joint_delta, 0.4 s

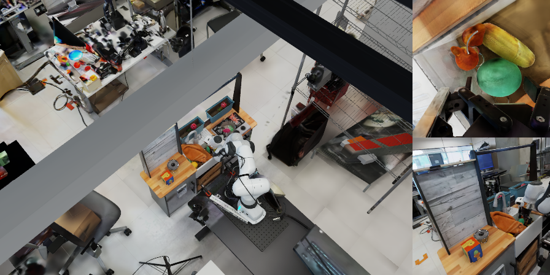R joints -32 80 10 -80 -49 178 -45, 654 -197 106, 32 -4 -95, -83 46 -31, 82. Camera -612 942 3153, 39 -34 -86, -64 -76 1

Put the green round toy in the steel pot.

R498511509518505479493501
